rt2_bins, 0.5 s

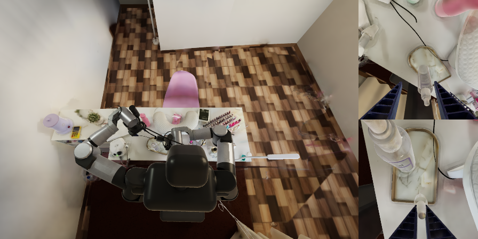R 280 112 107, 7 38 -92, 98 -18 0, 14. L 331 295 222, -1 -2 -100, 63 -77 1, 55. Camera 26 -4 1234, 38 2 -92, 2 -100 -1

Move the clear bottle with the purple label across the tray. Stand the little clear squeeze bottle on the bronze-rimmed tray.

0 120 166 106 127 129 155 237 166 164 106 130 128 178 92
